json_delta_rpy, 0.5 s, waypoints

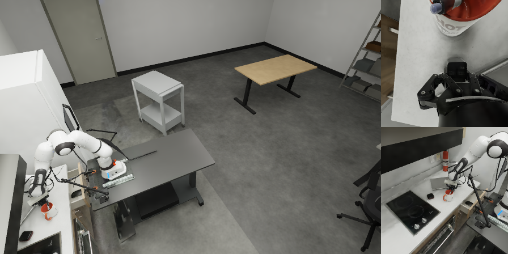R 547 87 16, -1 0 -100, 92 39 -1, 49. Camera -183 1389 1584, -33 -68 -65, -90 44 0

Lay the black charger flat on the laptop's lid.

{"arm": {"position": {"x": -1.2, "y": -0.8, "z": -0.9}, "rotation": {"roll": 0.1, "pitch": -0.4, "yaw": 0.4}, "grip": 0.10}}
